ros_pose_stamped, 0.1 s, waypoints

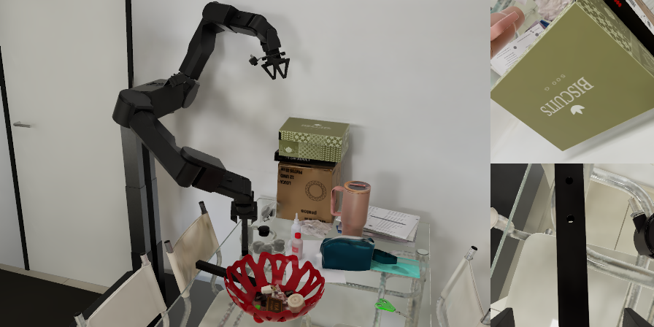R 403 -78 95, -16 47 -87, 95 31 -1, 57. L 456 197 634, 29 -1 -96, -64 74 -20, 99. Camera 975 -1678 961, -31 89 -34, 94 33 0
right_pose: {position: {x: 0.4032, y: -0.0782, z: 0.0951}, orientation: {x: -0.569, y: -0.781, z: -0.149, w: 0.210}}
right_gripper: {position: 0.0573}
left_pose: {position: {x: 0.4556, y: 0.1972, z: 0.6339}, orientation: {x: -0.355, y: 0.923, z: -0.058, w: 0.137}}
left_gripper: {position: 0.0989}

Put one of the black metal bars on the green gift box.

right_pose: {position: {x: 0.4075, y: -0.0796, z: 0.0920}, orientation: {x: -0.559, y: -0.793, z: -0.141, w: 0.199}}
right_gripper: {position: 0.0582}
